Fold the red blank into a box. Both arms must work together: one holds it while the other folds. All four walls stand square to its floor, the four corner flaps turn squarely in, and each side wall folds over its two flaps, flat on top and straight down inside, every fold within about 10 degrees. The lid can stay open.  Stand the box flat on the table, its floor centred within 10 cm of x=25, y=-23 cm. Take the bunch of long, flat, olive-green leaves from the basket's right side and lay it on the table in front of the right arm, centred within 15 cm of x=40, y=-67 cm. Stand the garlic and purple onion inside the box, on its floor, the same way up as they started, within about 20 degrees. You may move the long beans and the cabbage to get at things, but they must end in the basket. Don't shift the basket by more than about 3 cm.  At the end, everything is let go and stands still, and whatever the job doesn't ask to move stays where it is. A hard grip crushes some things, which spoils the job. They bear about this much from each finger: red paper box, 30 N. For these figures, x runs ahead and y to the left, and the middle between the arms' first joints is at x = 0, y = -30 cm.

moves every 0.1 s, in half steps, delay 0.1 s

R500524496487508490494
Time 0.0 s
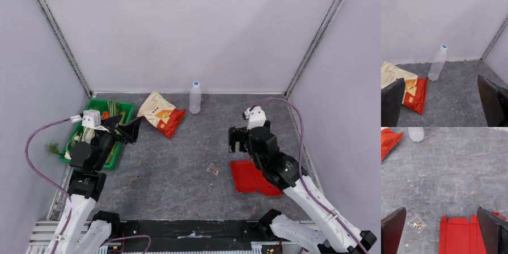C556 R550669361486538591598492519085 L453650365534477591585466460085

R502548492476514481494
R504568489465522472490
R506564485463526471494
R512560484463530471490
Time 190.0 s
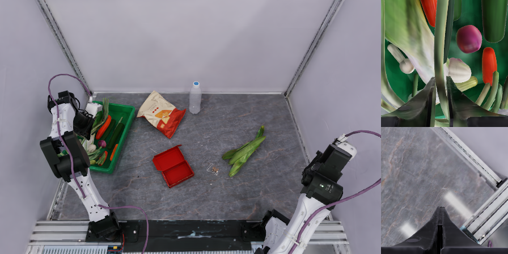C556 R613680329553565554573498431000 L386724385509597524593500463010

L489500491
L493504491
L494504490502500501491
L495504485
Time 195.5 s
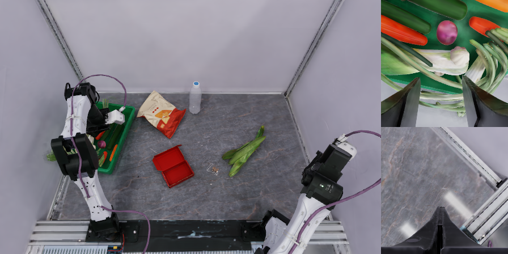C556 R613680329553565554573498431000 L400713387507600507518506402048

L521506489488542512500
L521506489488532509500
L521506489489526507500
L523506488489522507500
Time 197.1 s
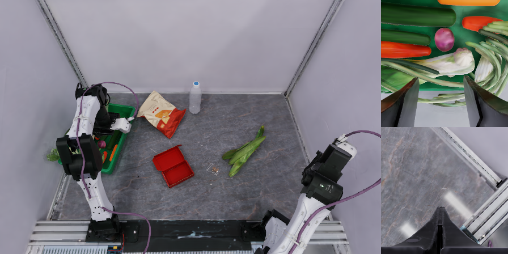C556 R613680329553565554573498431000 L406713385501600500490500401051

hold
L491518507503484499500
L484534511504466500500
L476550514507456500500
L471560518509450501500
L462566529511456502495
L456568539513462501495
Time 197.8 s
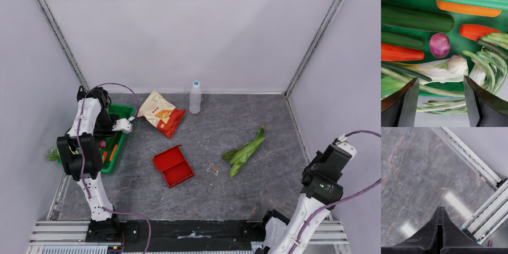C556 R613680329553565554573498431000 L405718384501600500504500400051

L461580526506472501500
L471590506498480499500
L479590492492486498500
L483568497494488499500
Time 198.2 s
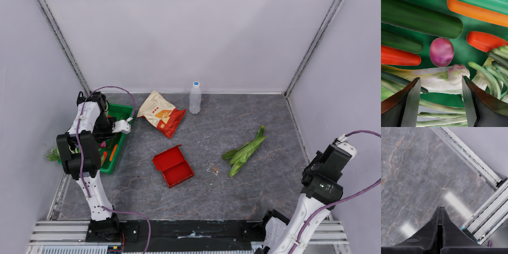C556 R613680329553565554573498431000 L401727385501600501514501401047

L483546513503490499500
L481530524509490501500
L482536522506492501500
L484542516504492500500
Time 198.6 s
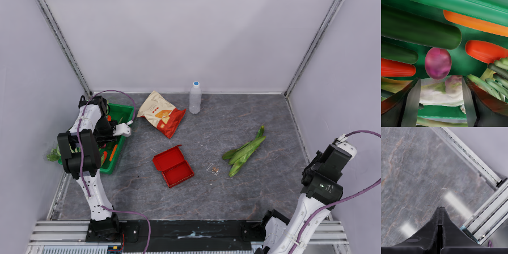C556 R613680329553565554573498431000 L401731384501600500515500401047

L486546512503492499500
L487550506500492500500
L485546505498492499500
L486546504498492499500
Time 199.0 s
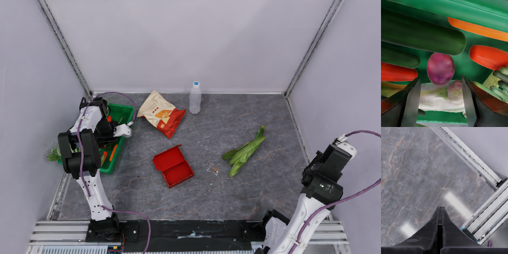C556 R613680329553565554573498431000 L401734385501600501515501401047

L487544502497492498500
L487544499497492498500
L487538502497492498500
L488536500497492498500
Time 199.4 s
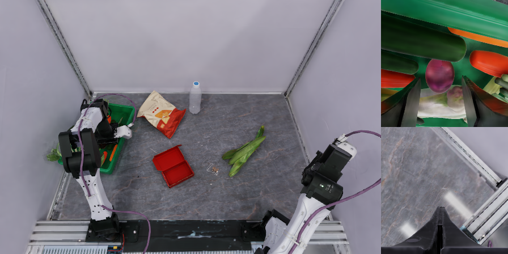C556 R613680329553565554573498431000 L401736385501600501515501401047

L488532500497492498500
L488530500497492498500
L488530500497492498500
L488530500497492498500
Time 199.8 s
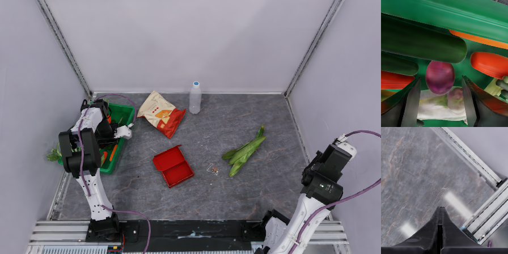C556 R613680329553565554573498431000 L401737385501600501515501401047

L489526498498492499500
L494516499
hold
hold
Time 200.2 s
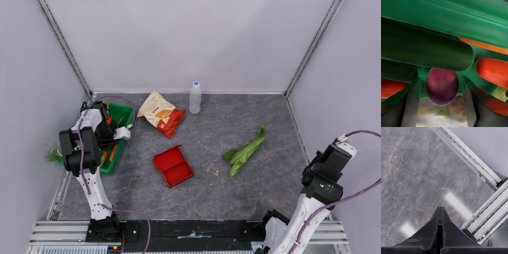C556 R613680329553565554573498431000 L399741385501600500518500402047

hold
hold
hold
hold
L503498499498502499480
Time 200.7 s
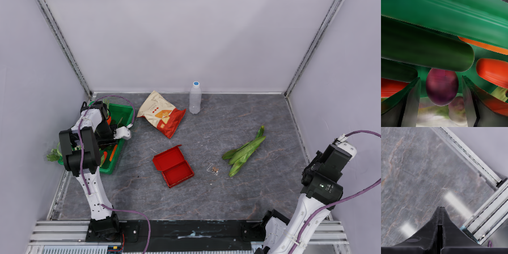C556 R613680329553565554573498431000 L399741385501600500519500402047

L503498499500502500480
L503498499500502500484
L502498501500502500487
L502498501500502500487
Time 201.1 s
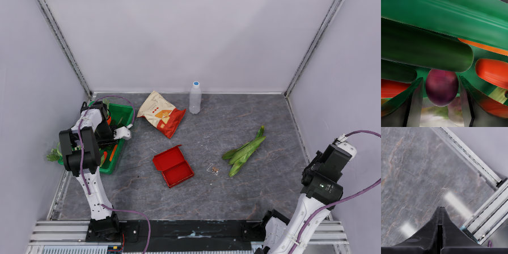C556 R613680329553565554573498431000 L399741385501600500519500402040

L502498501500502500487
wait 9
L504474477489496498490
L508452456481494496490
L522412471486494496490
L535382495496494500490
L551374507502492501490
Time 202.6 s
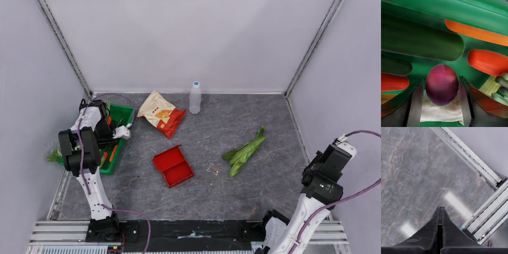C556 R613680329553565554573498431000 L400736382502600495519494402040

L562382513508492502490
L573406499511484502490
L577422487511478502490
L582442474511472502490
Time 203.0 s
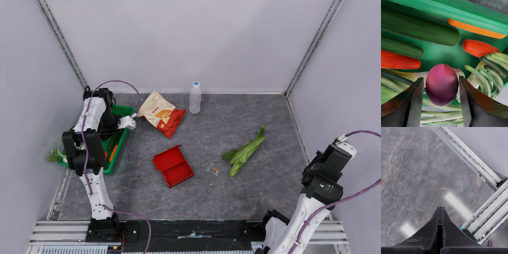C556 R613680329553565554573498431000 L409722385501600497520497402040

L586454469512470500490
L578468467510470499490
L574484458507472500490
L572492457507472500490
